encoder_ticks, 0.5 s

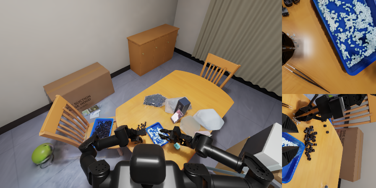R joints -47 -98 64 -147 -71 11 8, 343 -129 174, 46 76 -47, 86 -52 0, 26. L joints -50 42 -63 -136 18 81 -47, 331 34 16, 1 -43 -90, -100 -3 0, 3. Camera -62 22 1109, 67 1 -75, 0 -100 -1
1514,928,2777,374,1235,2175,2137,26,1478,2530,1333,499,2254,2967,1513,3

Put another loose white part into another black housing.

1514,928,2777,374,1235,2175,2137,27,1514,2524,1403,463,2272,3030,1535,0
